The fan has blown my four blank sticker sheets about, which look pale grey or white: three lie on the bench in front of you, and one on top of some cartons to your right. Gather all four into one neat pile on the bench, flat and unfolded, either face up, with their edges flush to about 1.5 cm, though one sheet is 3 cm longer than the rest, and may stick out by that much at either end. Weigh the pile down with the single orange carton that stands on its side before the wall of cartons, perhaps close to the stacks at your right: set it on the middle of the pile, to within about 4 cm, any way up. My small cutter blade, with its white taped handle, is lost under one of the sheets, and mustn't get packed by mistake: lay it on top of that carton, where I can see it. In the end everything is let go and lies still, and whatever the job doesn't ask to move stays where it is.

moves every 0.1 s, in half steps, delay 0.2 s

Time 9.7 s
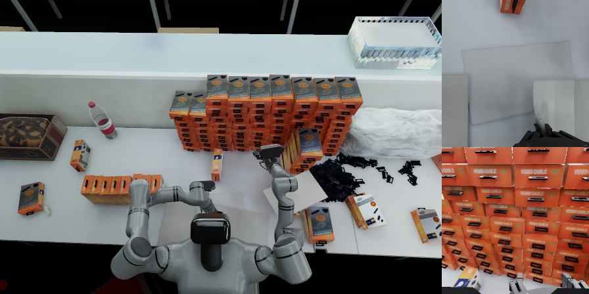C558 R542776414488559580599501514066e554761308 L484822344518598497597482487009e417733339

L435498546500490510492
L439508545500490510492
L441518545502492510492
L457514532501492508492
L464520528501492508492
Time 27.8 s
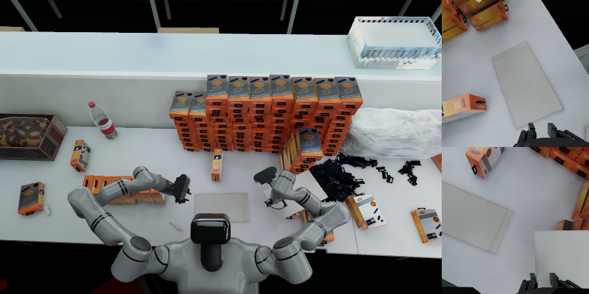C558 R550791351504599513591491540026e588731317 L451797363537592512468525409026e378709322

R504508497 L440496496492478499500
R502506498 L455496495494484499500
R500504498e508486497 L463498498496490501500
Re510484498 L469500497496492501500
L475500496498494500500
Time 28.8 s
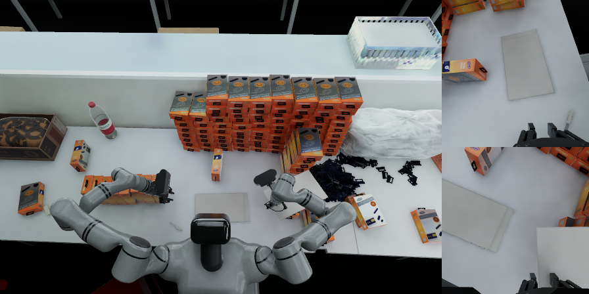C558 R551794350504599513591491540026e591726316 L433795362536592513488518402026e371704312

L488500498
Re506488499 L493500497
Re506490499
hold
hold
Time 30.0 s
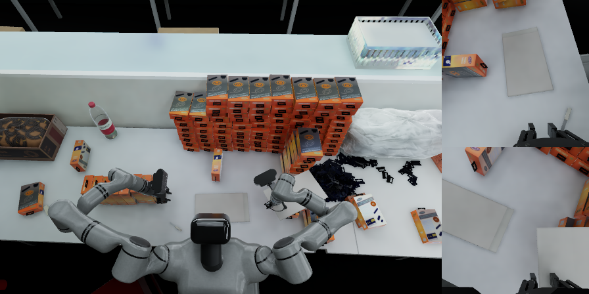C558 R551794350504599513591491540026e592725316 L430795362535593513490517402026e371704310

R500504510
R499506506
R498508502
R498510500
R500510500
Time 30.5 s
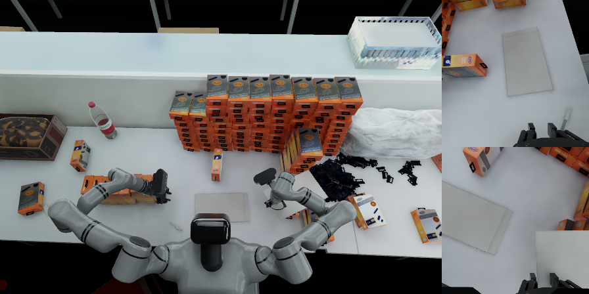C558 R551795352504599513591491540026e591725317 L430795362535593513490517402026e371704310

R500510498
R500508498
R500506500
hold
hold
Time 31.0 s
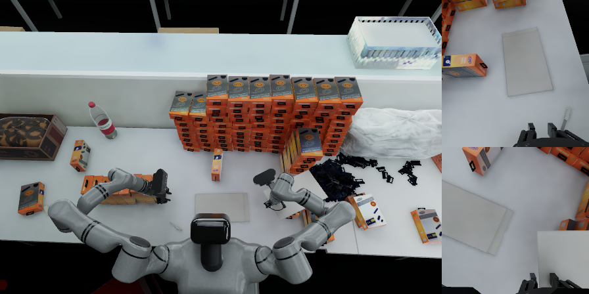C558 R551797352504599513591491540026e591727316 L430795362535593513490517402026e371704310

hold
hold
R502502498500498502474
R500502498500498502474
R502500500500500500485
R500500502500500500492
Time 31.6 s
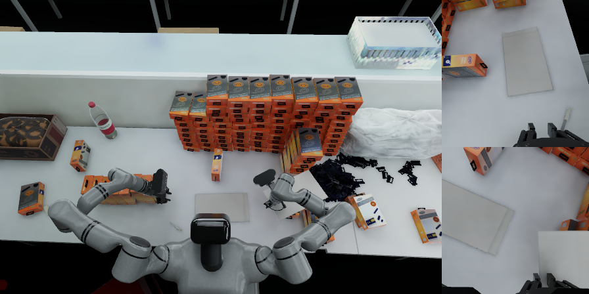C558 R551797352503599513591491541012e591727316 L430795362535593513490517402026e371704310

R500500500500500500492
R500500500500500500492
hold
R470494503500502502492
R441488508501504504492
R439488510
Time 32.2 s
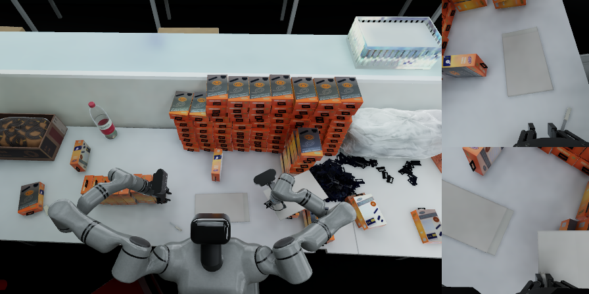C558 R550797352504599513591491540009e591727316 L430795362535593513490517402026e371704310

R441492508499502504492
R434494507499504506492
R422494509501504508492
R446496507
R447500509501502504492
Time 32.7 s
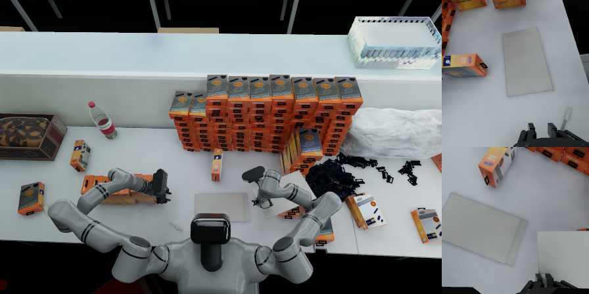C558 R535795354500599513593495536009e581728326 L430795362535593513490517402026e371704310

R437504511499506506492
R422504509499504508492
R444504505
R444508507501502504492
R437512511501506506492
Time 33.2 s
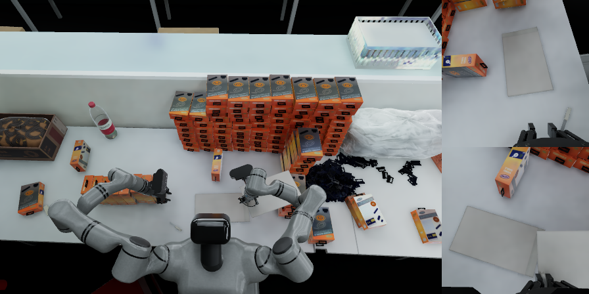C558 R520795356496599513595500532009e570731332 L430795362535593513490517402026e371704310

R424514509501504508492
R448510505
R448516505499502504492
R439524510499506506492
R426526508499506508492
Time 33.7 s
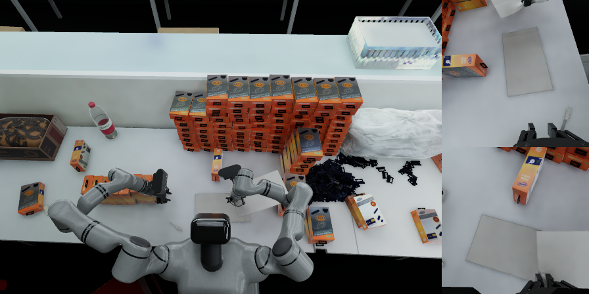C558 R506798358492599514596504529009e560733335 L430795362535593513490517402026e371704310

R448518505501504506492
R450522504501502504492
R444530507499504506492
R432536505499506508492
R454526504501504504492
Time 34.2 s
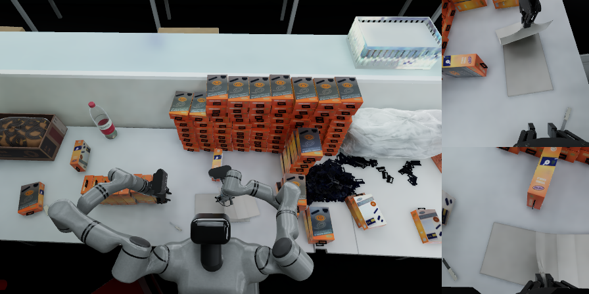C558 R492804361488598514597508525009e551736336 L430795362535593513490517402026e371704310

R454528504499504504492
R448536507499506506492
R442542504499506508492
R442546504499506508492
R444550505499506508492e469504495
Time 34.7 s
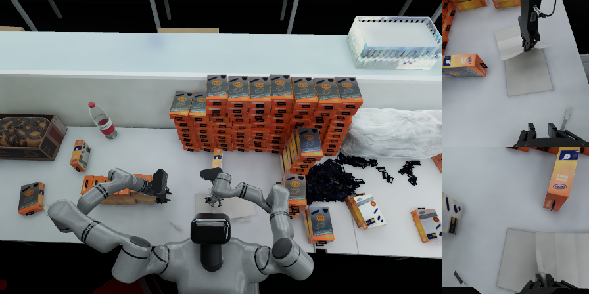C558 R479813362484598514597514519009e542739335 L430795362535593513490517402026e371704310

R460534501499504506492e480494501
R464530502499506508492
R461540507498508511492
R462546502498510511492
R466542502498510511492
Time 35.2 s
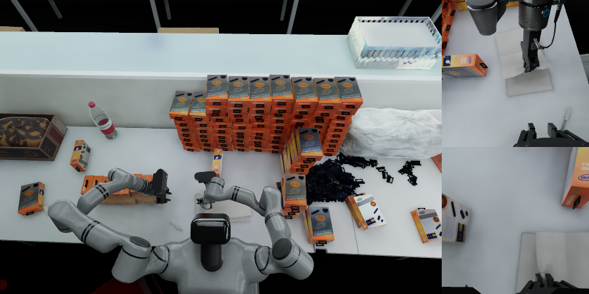C558 R468823364478596515597520514009e536741333 L430795362535593513490517402026e371704310

R471536499498508511492e491500497
R478532500498508511492e496496503
R487516504499506506492
R490516504499506506492
R486518500497506509492
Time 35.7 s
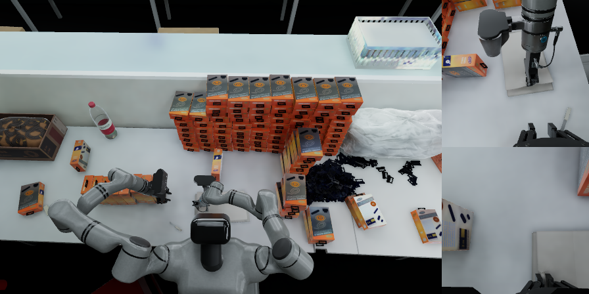C558 R461833364470594515596529506009e533743331 L430795362535593513490517402026e371704310

R492516499497506507492e501496504
R492514499e497490509
R492510503
R492512503500502502492
R494508499
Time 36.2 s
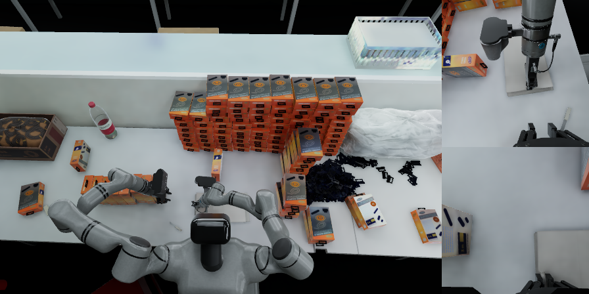C558 R459837365467593515594533502009e532743331 L430795362535593513490517402026e371704310

R496508499
R494510499e489488508
R494510499e489484510
R494502503
R499500504
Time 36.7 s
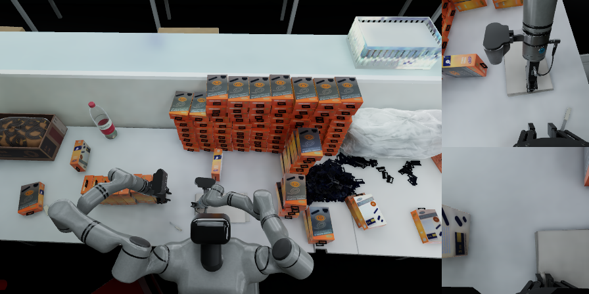C558 R457839364466593515594534501009e531743331 L430795362535593513490517402026e371704310

hold
hold
hold
hold
R500498500500500500518 L500500500500500500540
R500496500500500500518 L500500500500500500540
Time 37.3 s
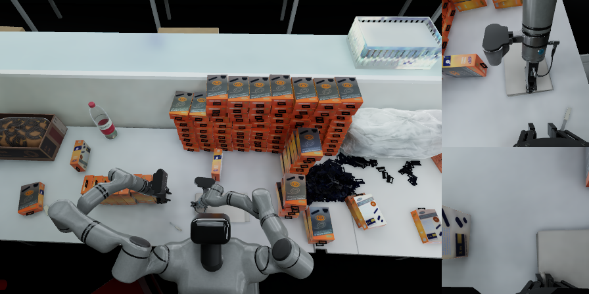C558 R457839365466593515594534501009e530742332 L430795362535593513490517402026e371704310

R508468499500500500514 L500500500500500500528
R518442501 L500500500500500500509
R521452507
R534456508e539468526 L517500515500492500500
R539448502e549464526 L532500531500484500500
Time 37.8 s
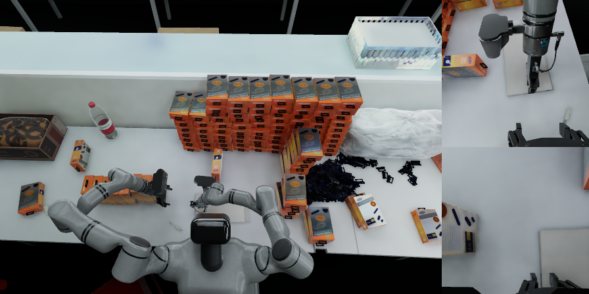C558 R458832364466593515594535501025e535739334 L430795362535593513490517402065e371704311

R546438506 L545500539502484500500
R554444505 L545500541502480500500
R561450502 L548500543502478498500
R565452503502504500500 L550500542502478498500
R541472505 L531502525502488500500
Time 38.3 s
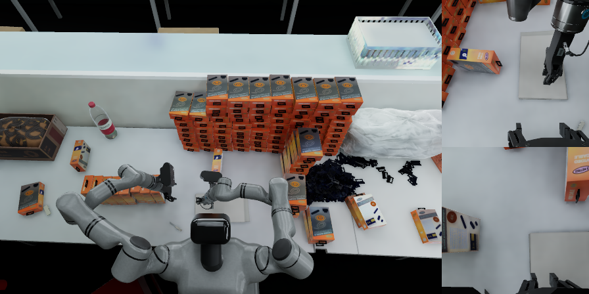C558 R467819363466593515594535502025e546732339 L437796370532593518508516402065e375705317

R545478505 L531502527504490499500
R556470497 L536506534502480498500
R571464500 L550502542502478498500
R545478503 L533502525502488498500
R547482502 L532504523502488498500e522522521
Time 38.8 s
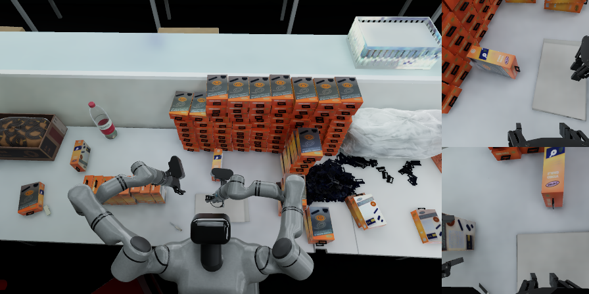C558 R479810363465592516594535501025e560727339 L446796379529592525526517405065e381707325

R558476496 L536508532502478498500
R575474500500504498500e564490473 L549506538503478495500
R549484500e539498481 L532504521502490498500
R550490496 L530506521502488498500
R560482494 L536510532502480498500
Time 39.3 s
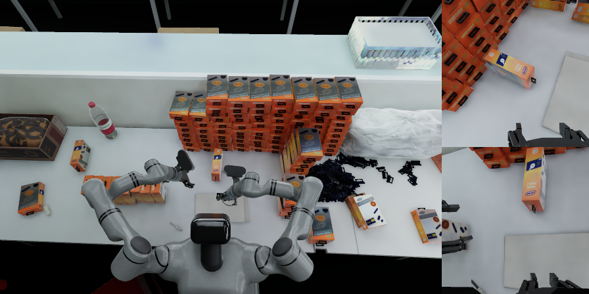C558 R492804362466593516594535500025e572722335 L454797387527591531542518411065e388711332

R579480499 L547510539503478495500
R549488500 L532506521502488498500
R550492498 L530508521502488498500
R560486494502502500500 L536512532501480496500
R581486497 L549514536503478495500
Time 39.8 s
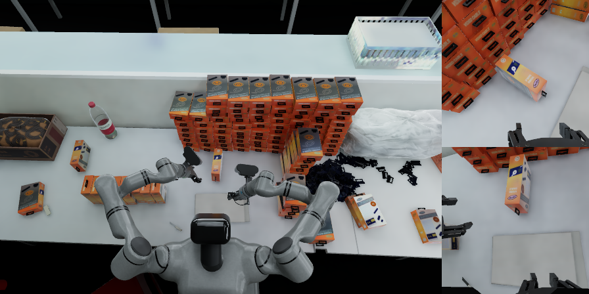C558 R505800361466593516594534500025e583719329 L461799394523590537557518420065e396715337

R550492498 L534508519502488498500
R550494498e531494464 L531510517501490496500
R560490494e539492453 L531514529503480493500e540530507
R582494492 L544516533505478493500
R580494491 L550520534505474491500
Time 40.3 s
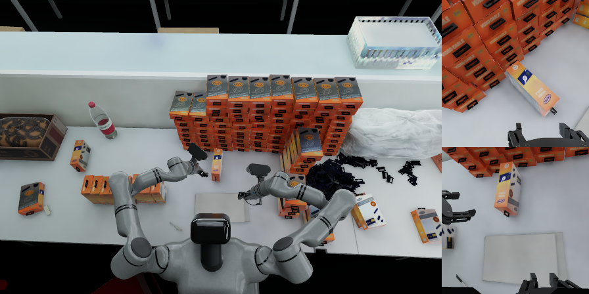C558 R518797361466592518594535501025e592715320 L468801402520588543570517431065e406719340

R576496493 L551522538506468489500
R546498496 L550522532508468487500
R518500499 L547524527508470487500
L538524522508468487500
L536522518508470485500
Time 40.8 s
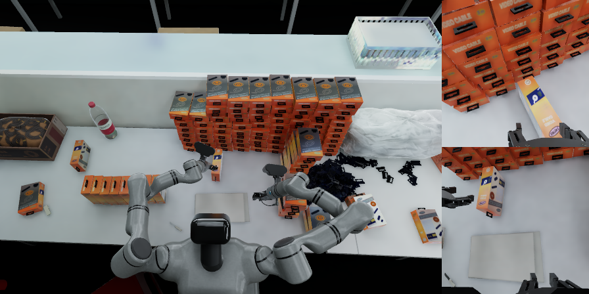C558 R533796359467593517594534499025e600711309 L478806412514584553589513456065e419727342

L526514508505484491500
L519514505505484491500
L518514509508476487500
L517514505507482491500
L514514502503492493500
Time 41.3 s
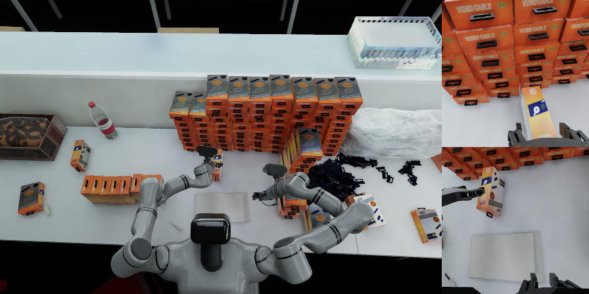C558 R533796359467593518594534499025e600711309 L482810417510579561598504479065e429733340

L513512504501494496500
L511514504501494496500
L512508500
L510508500
L509510503
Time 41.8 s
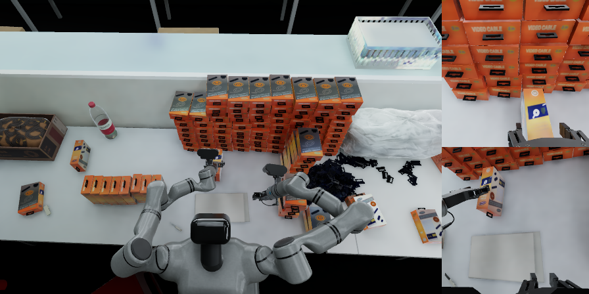C558 R533796359467593518594534499025e600711309 L485813418508577564599500488065e434736338

L509510503
L510506500
L506502499e505492503
L506500497e503492504
hold
